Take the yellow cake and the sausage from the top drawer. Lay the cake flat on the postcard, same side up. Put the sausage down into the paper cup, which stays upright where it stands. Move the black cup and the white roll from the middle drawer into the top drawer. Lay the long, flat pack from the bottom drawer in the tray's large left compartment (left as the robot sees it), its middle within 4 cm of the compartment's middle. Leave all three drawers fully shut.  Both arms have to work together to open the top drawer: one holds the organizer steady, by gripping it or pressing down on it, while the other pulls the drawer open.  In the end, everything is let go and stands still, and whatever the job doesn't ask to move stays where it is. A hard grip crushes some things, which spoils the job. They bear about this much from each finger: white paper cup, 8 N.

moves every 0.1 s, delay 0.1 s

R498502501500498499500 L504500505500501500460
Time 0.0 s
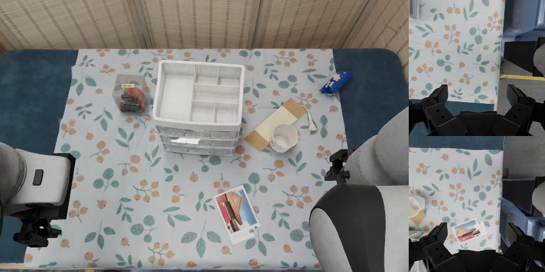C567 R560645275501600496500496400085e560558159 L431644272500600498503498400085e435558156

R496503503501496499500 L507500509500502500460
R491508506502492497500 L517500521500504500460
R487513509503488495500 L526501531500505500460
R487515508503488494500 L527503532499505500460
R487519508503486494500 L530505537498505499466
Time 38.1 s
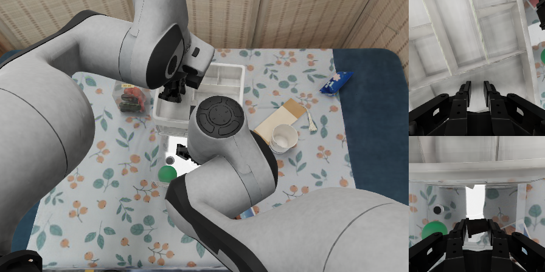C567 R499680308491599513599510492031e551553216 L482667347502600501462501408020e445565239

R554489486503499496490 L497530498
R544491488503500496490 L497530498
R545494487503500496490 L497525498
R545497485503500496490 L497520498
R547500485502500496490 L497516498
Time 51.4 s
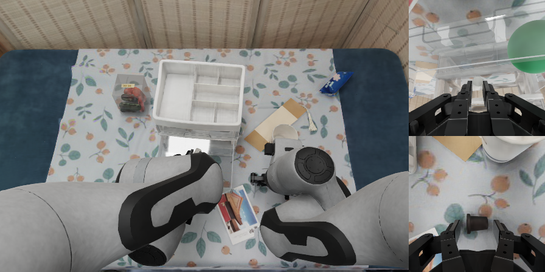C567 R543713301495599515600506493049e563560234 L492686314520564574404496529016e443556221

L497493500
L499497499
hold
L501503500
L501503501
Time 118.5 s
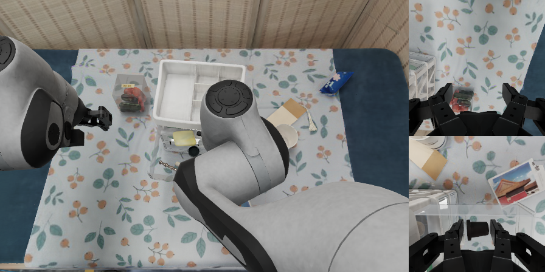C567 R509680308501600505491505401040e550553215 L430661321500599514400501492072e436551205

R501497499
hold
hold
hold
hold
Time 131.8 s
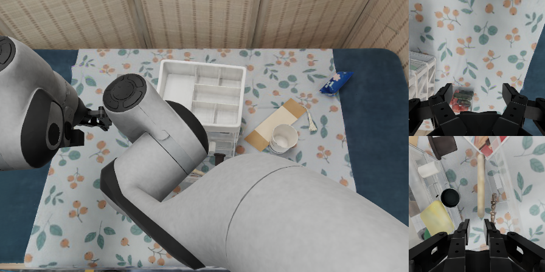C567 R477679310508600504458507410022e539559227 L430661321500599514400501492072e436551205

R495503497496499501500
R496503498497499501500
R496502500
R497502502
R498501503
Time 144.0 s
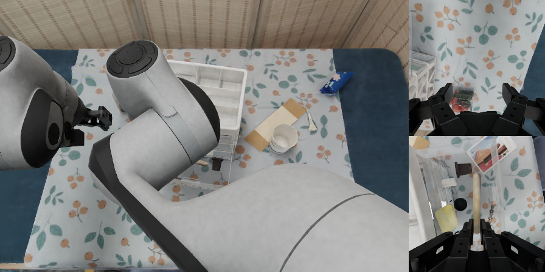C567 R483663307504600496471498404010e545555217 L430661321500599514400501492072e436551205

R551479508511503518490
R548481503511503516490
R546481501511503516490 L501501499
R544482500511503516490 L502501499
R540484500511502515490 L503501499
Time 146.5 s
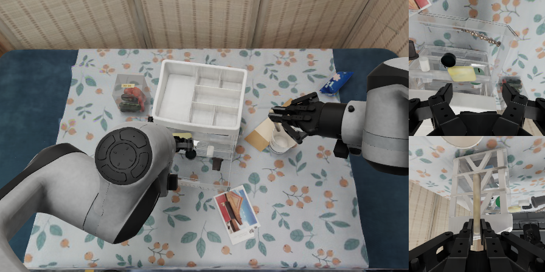C567 R541662332423551538456501410010e562554220 L476664314501591541400500502072e445551194

R512518509502501505490 L518509507
R512517507501501504490 L517508507
R509514505 L512506507
R507512503 L511506506
R505510502499500501490 L511506506
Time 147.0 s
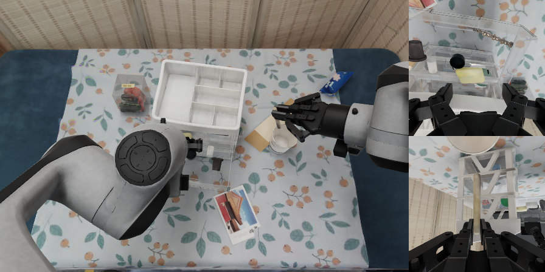C567 R543666335420544541455501411010e562557227 L480666314500591542400499502072e446551198

R505509501500500502490 L512506505
R506510501 L513506505
R506510500 L511506505
R505510500 L508505505
R504508499 L506504505
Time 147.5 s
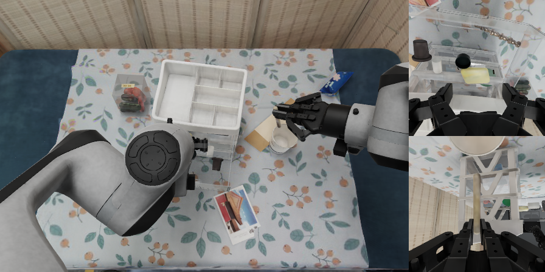C567 R544667336419542541455501411010e562558230 L483667315500591542400499502072e446551200

R503507499 L505504504
R503507498 L504504504
R503507498 L504504503
R503506498 L504503503
R502505499 L503502502
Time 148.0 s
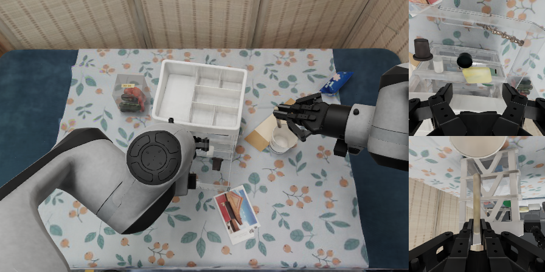C567 R545668336419543541455501411010e562558231 L484668315501591543400500502072e446551201

R500503499 L502501501
hold
R498499500
R498499500
hold
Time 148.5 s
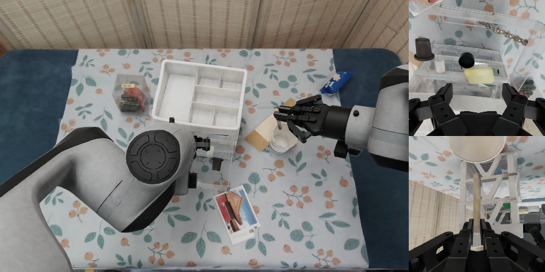C567 R545669336419543541455500411010e562559231 L485668316502590542400501503072e445551202

hold
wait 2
R502502499 L499501500500499500494
R502505499 L499502501501498500494
R504512497 L499507502502496501500
R506520496 L499511503504495500500
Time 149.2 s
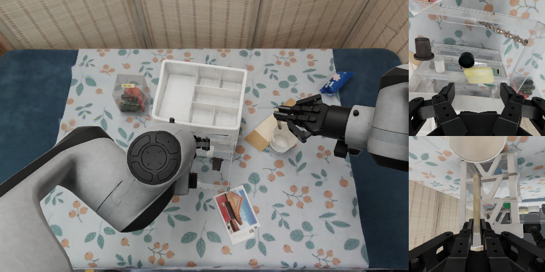C567 R545669336419543541455500411010e561559232 L484668316501590544400500501066e445551203

R509528495 L500515505504494499500
R510534494 L500518506504494498500
R512536493 L501517508502495498500
R512535494 L502515509501496498500
R509526497 L503511508500497498500
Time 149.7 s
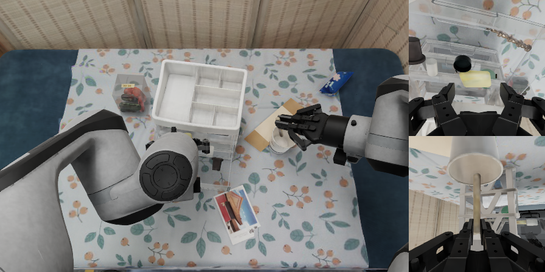C567 R548679333420544540455500411010e561562237 L483673317497587549400499496066e443552208

R508521499 L502510508
R506517500 L501510508
R505514501 L500510507
R504513501 L499510507
R504511501 L499510507
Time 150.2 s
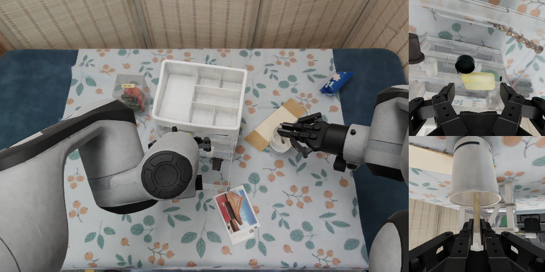C567 R551687332420544540455500411010e562566242 L484676319498587550400502494066e440553214

R503511500 L498510507
R503510500 L497510507
R503510500 L497510507
R502507501 L497510506
R501505501 L497509505
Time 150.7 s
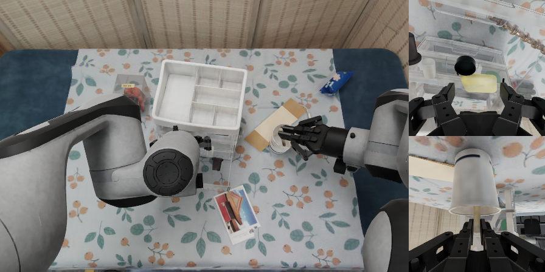C567 R552690331420544540455500411010e562567245 L484678320499587549400502494066e438554218

R500503502 L497508503
R499501502 L498506503
R499501502501500502516 L498504502
R499501501501500502516 L498503502
R500501501500501501516 L498503502
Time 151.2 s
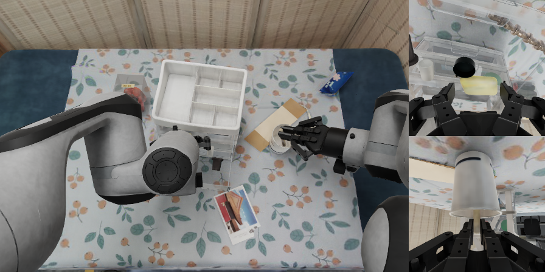C567 R552691332420544540455500411011e562568246 L484679321499587549400502494066e436555220

R501501500500501501514 L499503502
R500500500500500500505 L500502501
hold
hold
hold
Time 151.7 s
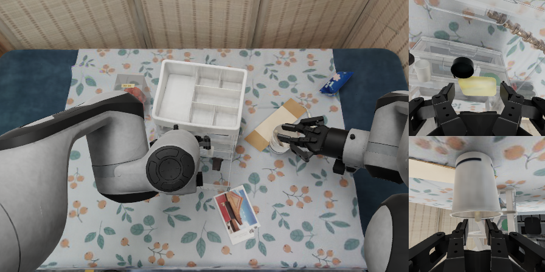C567 R552691332419543541455500411026e563568246 L484680321497587549400501493066e436555221

hold
hold
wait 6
R501497499 L500500500500500500460
R503494498 L500500500500500500460
R506486496 L500500500500500500460
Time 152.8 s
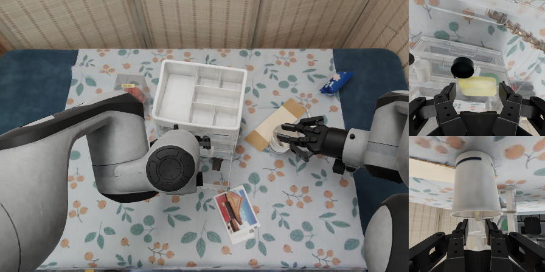C567 R552691332419543541455500411026e563568246 L484680321497587548400501493058e436555221

R510477494 L500500500500500500460
R513467491499500500540 L499500499500500500460
R515459488499501500540 L499500499500500500460
R514460484497501498540 L499500499500500500460
R511464480495501496540
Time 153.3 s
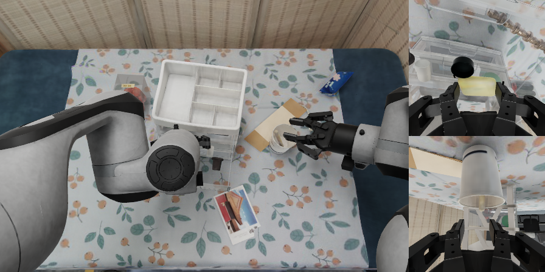C567 R556684332420544540456502410042e564565242 L484680321497587549400501493052e436555221

R507474477492502492536
R504482475491502488527
R501487474489502485518 L499496498
R499490473489502484509 L498493498
R499490473489502484500 L497488495
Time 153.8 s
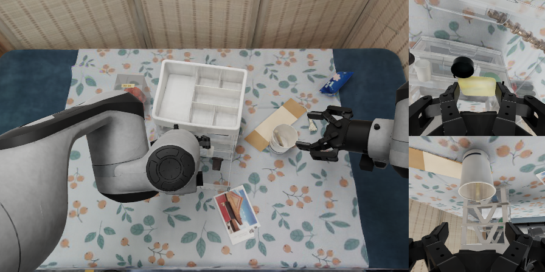C567 R561678327426557537456501410082e564558230 L484680321497587549400501493052e436555221

R499491473489502484500 L496484493
R500491473490502484500 L494481485
R501492473490502484500 L492479478
R500492475491503486500 L490476473
R499493478493503488500 L488474471
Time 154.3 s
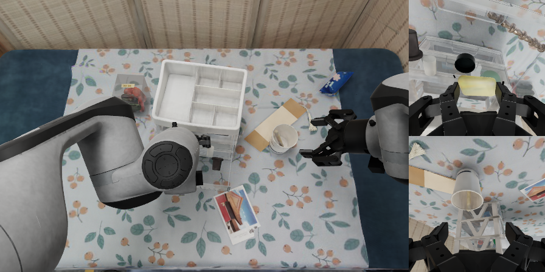C567 R562676321441575528457500410083e564554219 L484676319499588547400502493052e440553215

R498495483495503492500 L489478476503501502490
R498496486497503495500 L491477480503501502490
R499498489498503497500 L493478483503501502490
R499499491498502498500 L495480486
R499499492499502498500 L495482488
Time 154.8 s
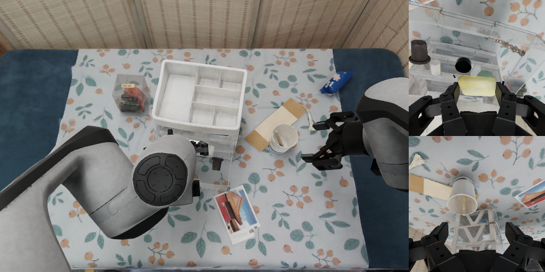C567 R562675317447581525456500410083e564552213 L483669313498588547400501494052e446551200

R498498493 L495485489
R498498494 L495487490
R497497495 L495488490
R499498497 L495489490
L495489490
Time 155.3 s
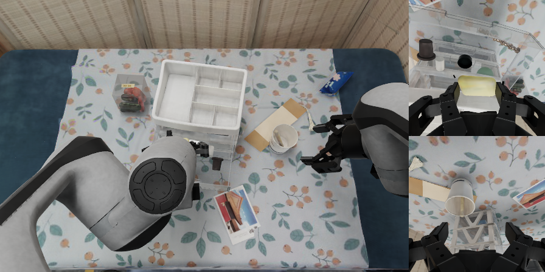C567 R562674316449582526455500411083e565552210 L483664311498587548400501494052e447551193

L495492491
L495494493
R501502501 L495497494
R501502501 L496498494
R501502501 L496499495
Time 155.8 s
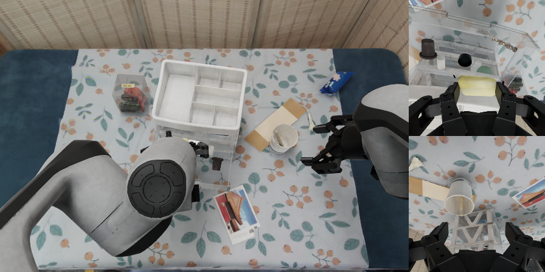C567 R562674315449582526455500411083e565551209 L483662310498587549400501494052e446551191

R501502501 L496498495
R501502501 L496498495
R501502501 L497498496
R501502501 L499498498
R501502501
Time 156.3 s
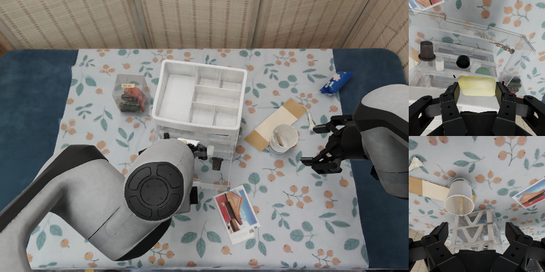C567 R562674315449582526455500411083e565551209 L482662309497587548400500494052e446551189

R501501501
hold
hold
R501499502
R501499502
R501499502
R501499502
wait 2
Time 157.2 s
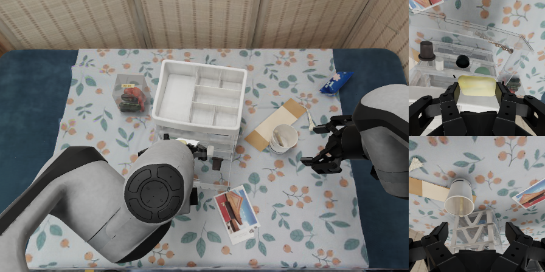C567 R562674315449582526455500411083e565551210 L482662309497587549400500494052e447551188

hold
hold
hold
hold
hold
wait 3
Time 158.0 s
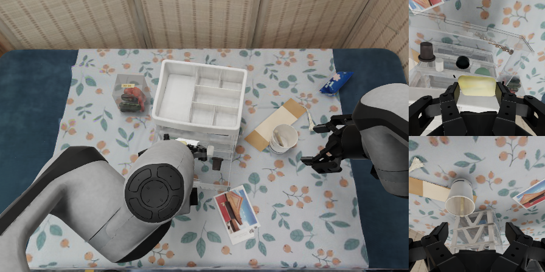C567 R562674316449582526455500411083e565552210 L482662309497587548400500494052e446551188

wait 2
L503499499499500499490
L506499497
L514499491495500500490
L522499486492500500490
L532497480489500500490
L539495476487501500490
L532496481490501500490
